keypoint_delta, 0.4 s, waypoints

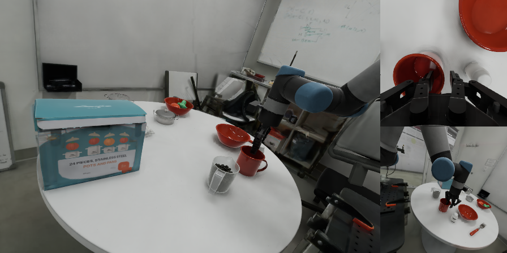R 334 317 634, -1 100 -1, 55 1 84, 30. Camera 402, 11 42 90, 97 -25 0

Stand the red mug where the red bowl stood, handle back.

R500503499517499523484499473
